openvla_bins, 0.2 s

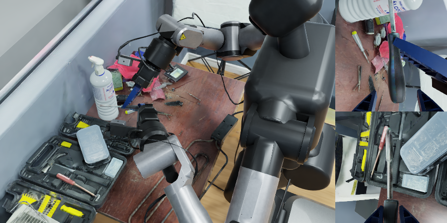R -134 -22 1158, -58 80 18, 11 -14 98, 16. L -85 4 1119, -26 -39 88, 6 -92 -39, 42. Camera 1131, 0 -63 -77

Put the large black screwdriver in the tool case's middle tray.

128 128 128 128 128 128 0 127 127 130 128 128 128 105
